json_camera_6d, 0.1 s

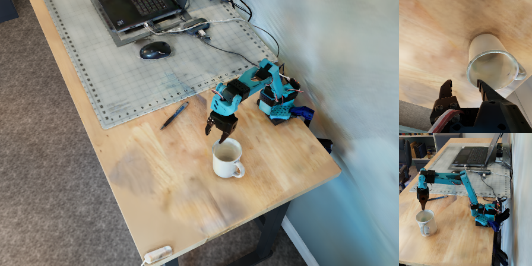R 41 10 1090, -16 68 71, 79 52 -32, 32. Camera 1024, 0 -57 -82
{"arm": {"position": [0.041, 0.010, 1.090], "rotation": [0.589, -0.514, 0.624, 0.792, 0.521, -0.318], "gripper": 0.032}}

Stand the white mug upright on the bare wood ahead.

{"arm": {"position": [0.041, 0.010, 1.090], "rotation": [0.589, -0.514, 0.624, 0.792, 0.521, -0.318], "gripper": 0.032}}
